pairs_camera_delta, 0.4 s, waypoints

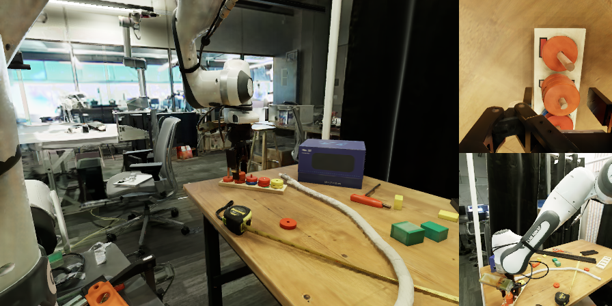R 33 70 788, 3 98 21, 43 -20 88, 57. Camera 276, -2 -98 -21

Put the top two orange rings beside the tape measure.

position x=+0 y=+0 z=+0 rotation rx=+0.4 ry=+0.0 rz=+0.0 grip=-43
